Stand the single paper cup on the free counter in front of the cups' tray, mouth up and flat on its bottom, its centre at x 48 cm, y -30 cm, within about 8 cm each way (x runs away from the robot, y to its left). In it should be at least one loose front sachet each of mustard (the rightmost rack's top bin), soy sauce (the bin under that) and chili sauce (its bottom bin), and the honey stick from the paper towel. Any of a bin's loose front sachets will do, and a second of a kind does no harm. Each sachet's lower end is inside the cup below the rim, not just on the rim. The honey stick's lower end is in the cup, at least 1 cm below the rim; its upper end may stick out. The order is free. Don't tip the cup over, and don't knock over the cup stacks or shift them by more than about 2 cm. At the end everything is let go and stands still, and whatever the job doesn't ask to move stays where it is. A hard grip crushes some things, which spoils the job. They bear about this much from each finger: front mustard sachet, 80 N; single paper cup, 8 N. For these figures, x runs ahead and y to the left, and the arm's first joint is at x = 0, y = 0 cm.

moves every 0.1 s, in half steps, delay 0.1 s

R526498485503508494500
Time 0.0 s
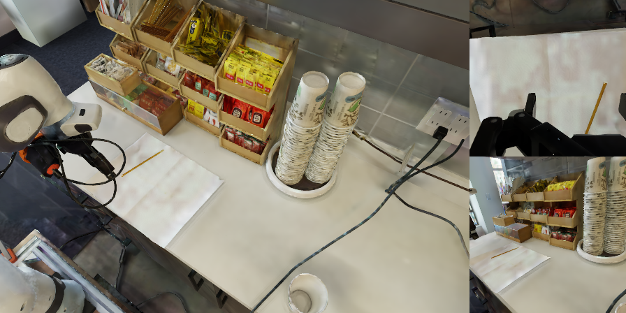C555 R414671355516599494423516562087e356573253

R554494472503518490500
R579492457506524485500
R571490462506520485500
R575488456506522483500
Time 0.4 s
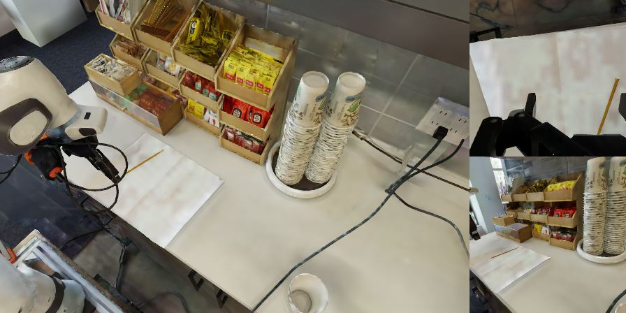C555 R421671352518598494429517568087e354574254

R578488454508524481500
R590486448509528477500
R571488458506522481500
R574488454506522481500
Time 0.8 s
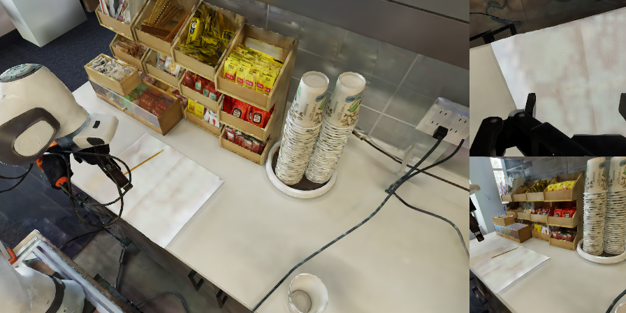C555 R431670346524597494439520577087e350575254

R578488454506524481500
R588486448506526479500
R571488456506520483500
R571488456506522481500
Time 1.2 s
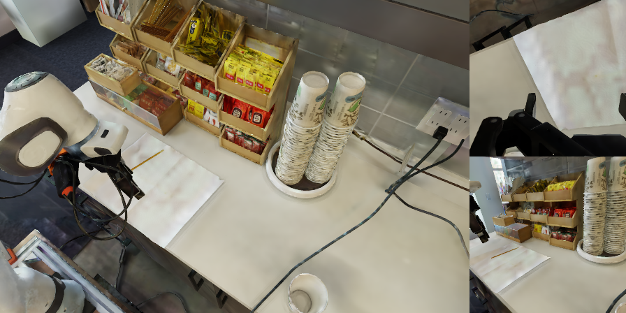C555 R442669341530595494449522584087e347576257

R576488452506524481500
R587486447507528477500
R569488456504520482500
R572490454504522482500
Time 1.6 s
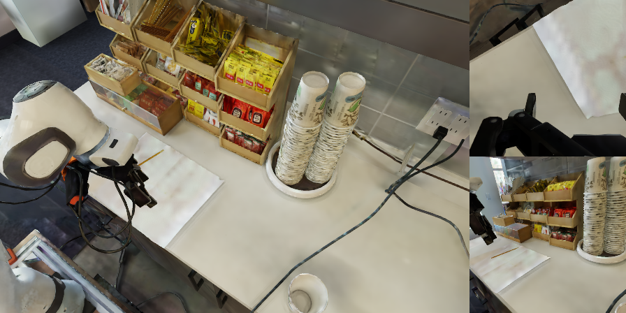C555 R452668335536593492461522589087e344576260

R576488454506524483500
R586488449506528481500
R569494460504520484500
R571496460504520484500
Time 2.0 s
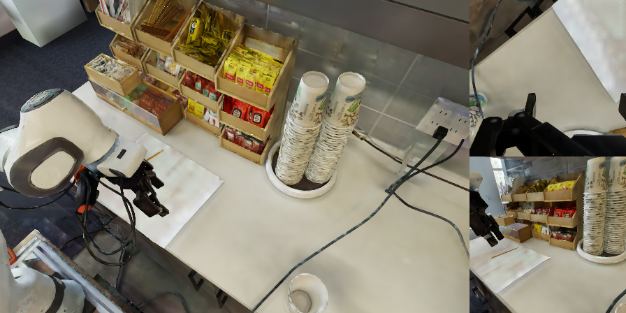C555 R462666329542590491474522594087e342576265

R577494458504522482500
R588492452504526480500
R569494462502522486500e526482541
R573494462502522486500e533478544
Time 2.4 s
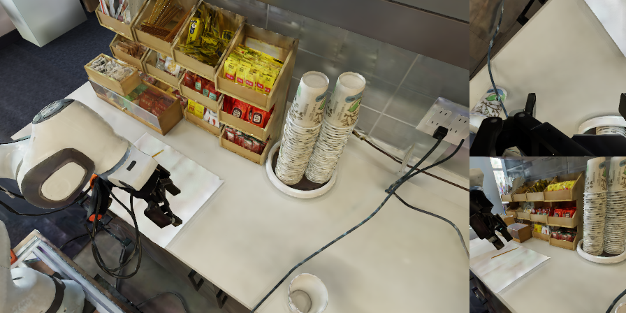C555 R472665323548587488486521597087e344574271

R579490465504524484500
R593486458504526482500
R576488466504520486500
R578492467504522486500
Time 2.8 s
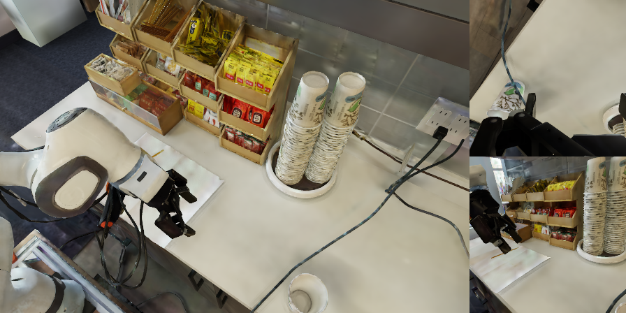C555 R482664317552584485499519598087e348571277

R582494465504522484500
R591494458504526482500
R574496468502520486500
R576500466501520488500
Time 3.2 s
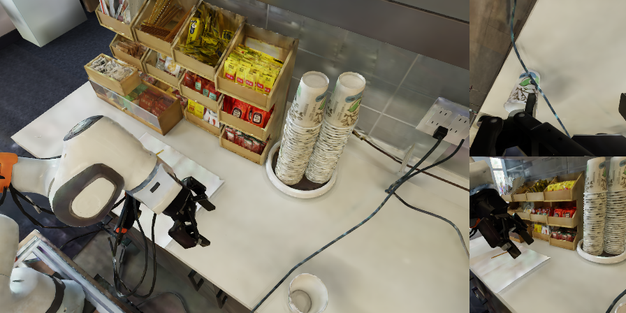C555 R491664311556580480512516598087e354569284

R582502467504522486500
R593502458504524484500
R576504468503518488500
R576510468503518488500
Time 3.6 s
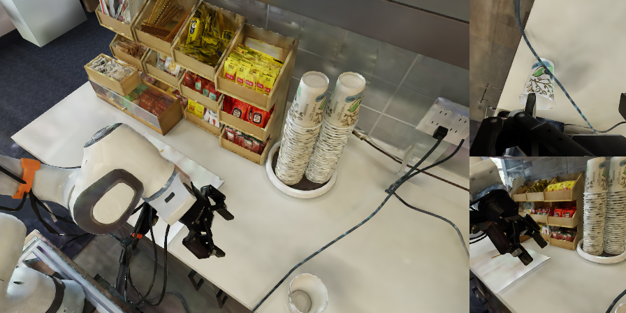C555 R501664305558577475524513596087e362567290

R580514467506518487500
R589518460506520485500
R574516470505516489500
R576522468505516489500
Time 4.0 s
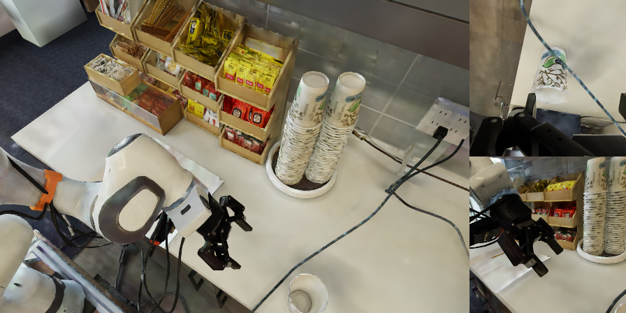C555 R510667299560574470534510594087e373566293

R578526469505516489500
R583530463506516487500
R570526470507512491500
R565524473507512491500
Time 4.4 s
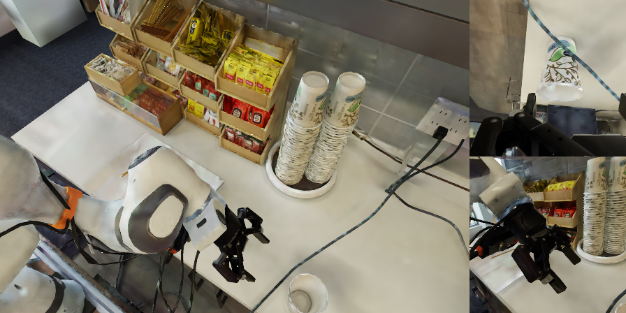C555 R519671293562571467542506591087e384565292

R559520479505510493500
R555516480503510492500
R548512481501510492500
R542510483501508492500
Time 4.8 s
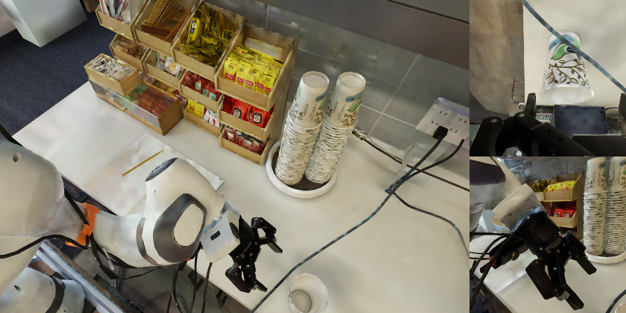C555 R525674290562571466547503588087e393566289

R536506486501506494500
R532506486499506494500
R530504487499504494500
R530504487499504494500
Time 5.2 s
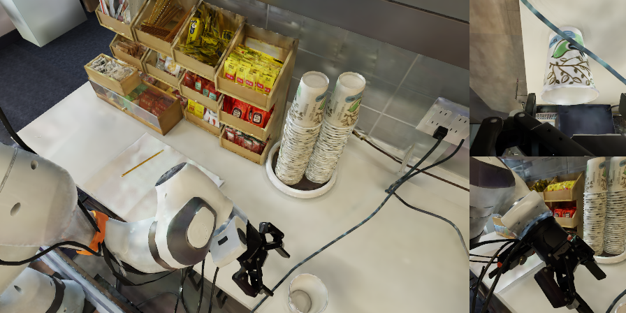C555 R528676288562570464549501587087e397566286

R528504487498504496500
R523500489
R519498492
R517496496
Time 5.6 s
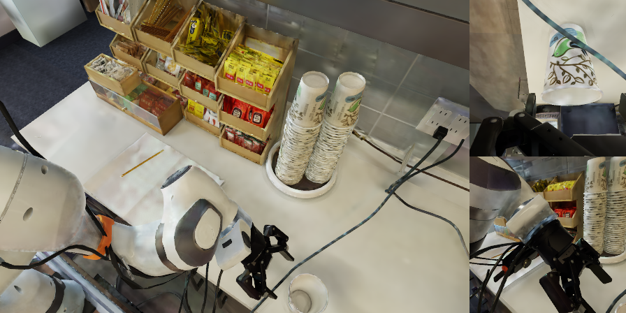C555 R530677287562570463551500586087e400567285

R513494495
R511494495
R511494495
R508496497
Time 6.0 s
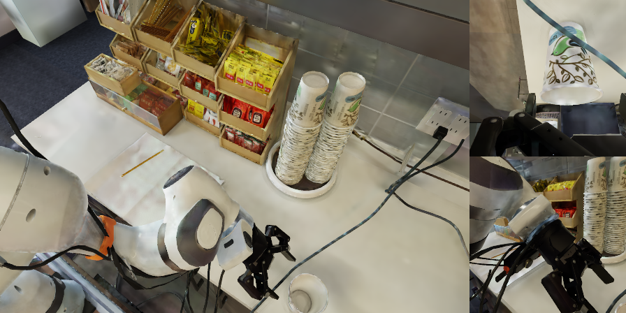C555 R531676287562569463551501586087e400567285

R506498499
hold
hold
hold
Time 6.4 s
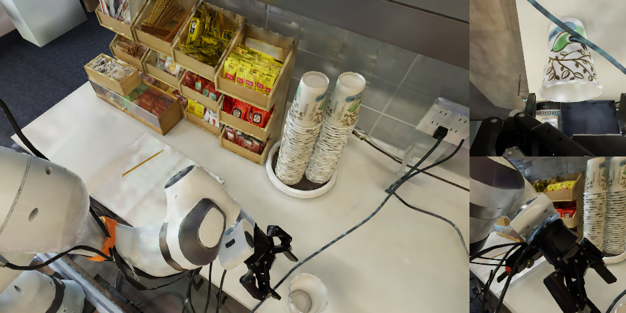C555 R532676286563568463551501586087e401567284

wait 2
R506522497
R515544496
R530560487
R542564483
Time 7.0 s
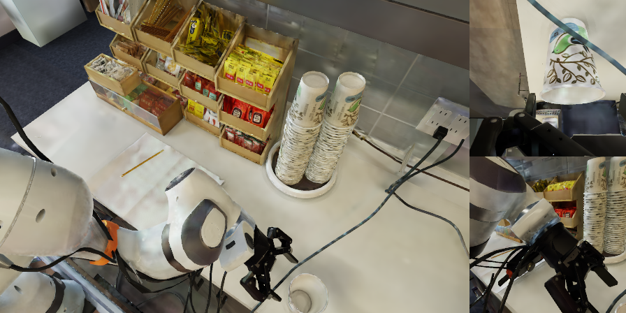C555 R533680285563567462551501586087e404568282

R542552485
R540546484
R536538486
R530532487
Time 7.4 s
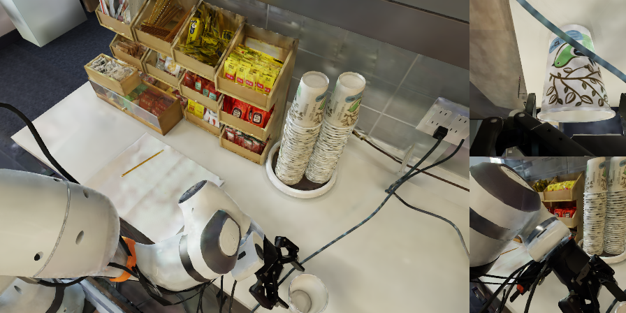C555 R538686283563568462551501586087e413571278

R525528489
R517520492
R513518493
R511516493
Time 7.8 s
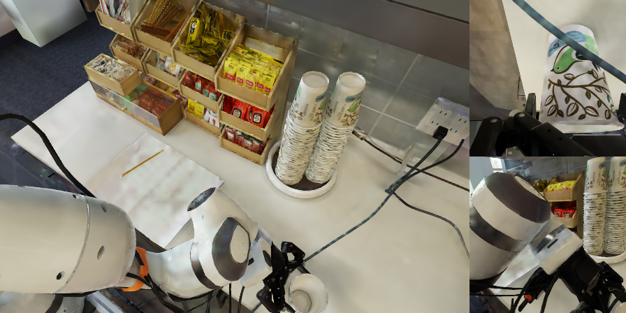C555 R542690281563568462551500586087e417574275

R511516493
R513518493
R511518493
R509516495
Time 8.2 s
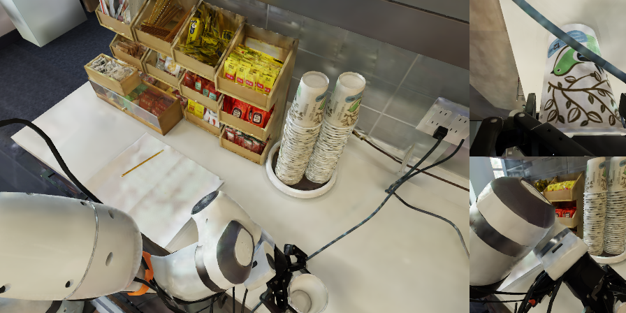C555 R543691280563568462551500586087e419575274

R504512496
R502508498
R500506500
R498504500
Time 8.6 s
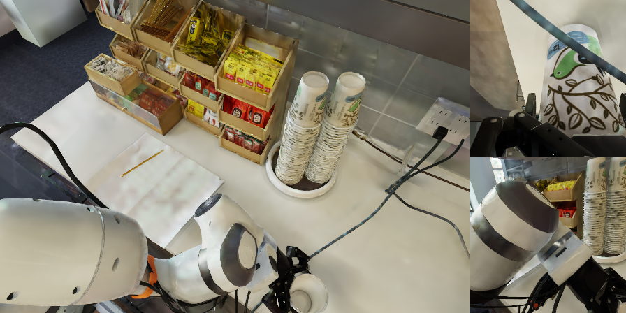C555 R544692280563568463551500586087e420576273

R498504502
R498502504
R498502504
hold
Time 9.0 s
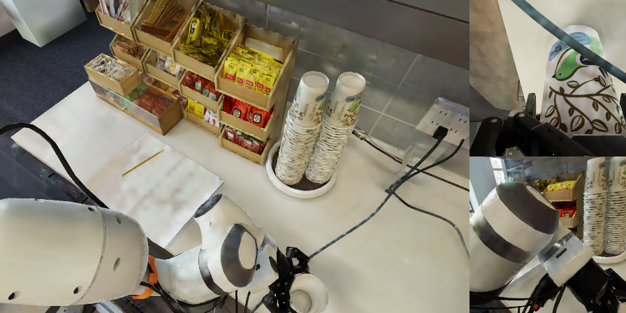C555 R544692280563568462551501586087e420576273

hold
hold
R498500500502500500492
R498500502502500500492
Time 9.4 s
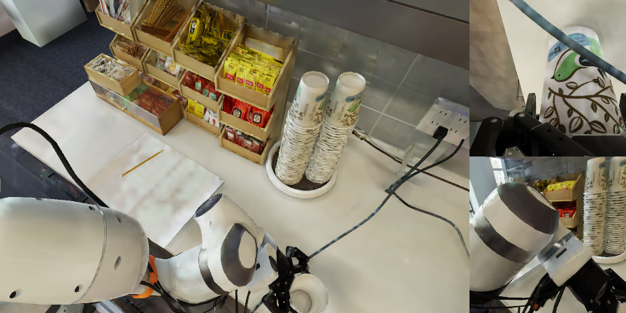C555 R544693280563568462551501586085e420576273

R498500502502500500494
hold
hold
hold
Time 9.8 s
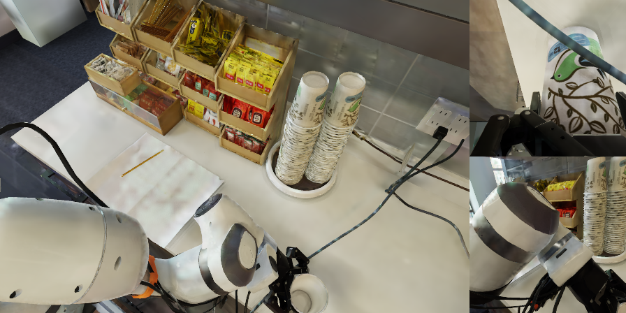C555 R544693280563568463551501586079e420576273

hold
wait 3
R498488498
R498478498
R498454498
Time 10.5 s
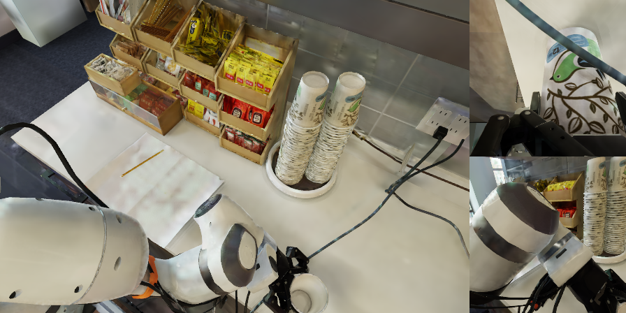C555 R544692280563569463551500586079e420575274

R498432496
R496414496
R495404493
R491428493
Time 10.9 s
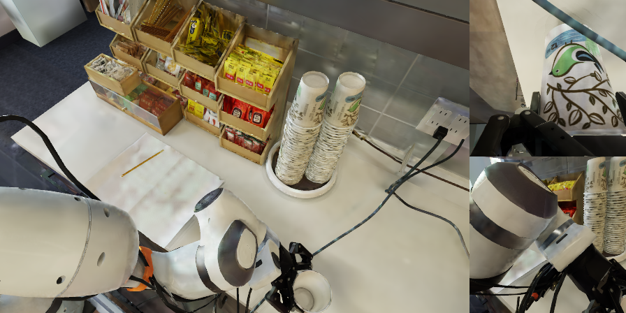C555 R545683281563569464551498586079e416573276

R489456493
R485484492
R483500492
R485504492
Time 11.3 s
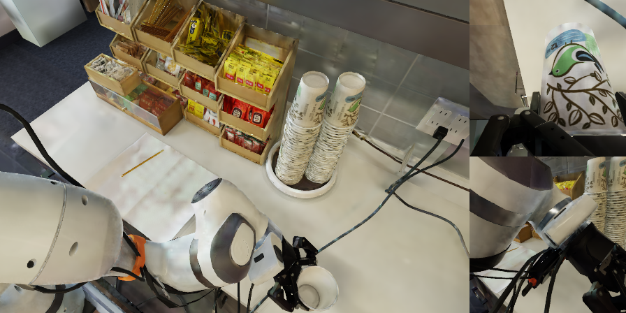C555 R546677281564567463551498586079e412571277

R487502492
R491500495
R492496497
R496496502
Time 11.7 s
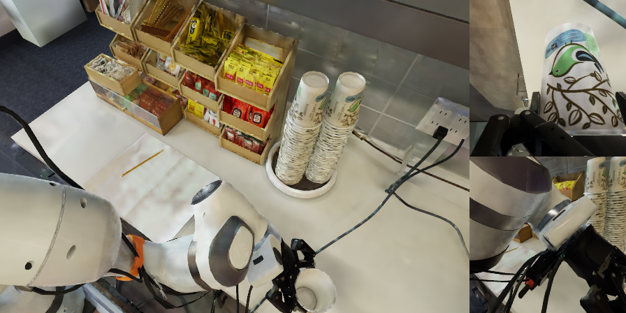C555 R544678280563569463551500586079e412571278

R498498502
hold
hold
hold
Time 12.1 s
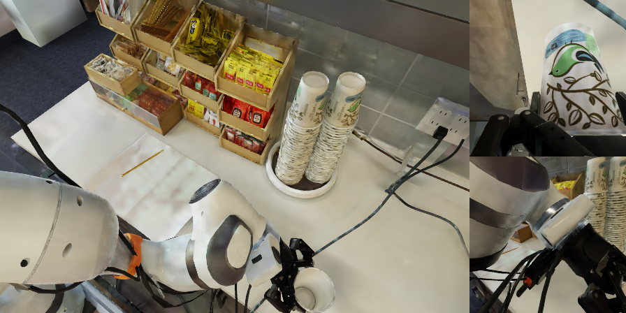C555 R544677280563569463551500586079e411570278

hold
R498464504
R493428507
R473418525
R453422541
